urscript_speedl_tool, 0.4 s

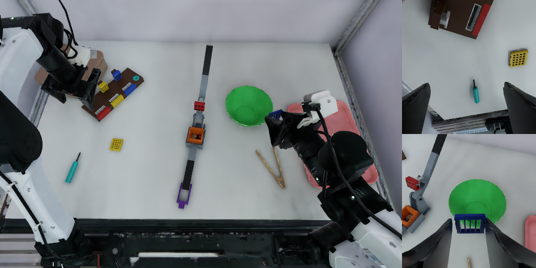R 196 492 296, -34 11 93, 94 -1 35, 35. L -360 590 401, 5 99 11, 96 -2 -28, 89. Camera 715, 1 90 44, 100 -2 0

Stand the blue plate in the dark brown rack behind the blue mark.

speedl(in_tool([0.000, 0.000, 0.000, 0.00, 0.00, 0.00]), a=5) # right
rq_move(193) # right
speedl(in_tool([0.043, -0.024, -0.010, -0.02, 0.08, 0.13]), a=5) # left
rq_move(0) # left
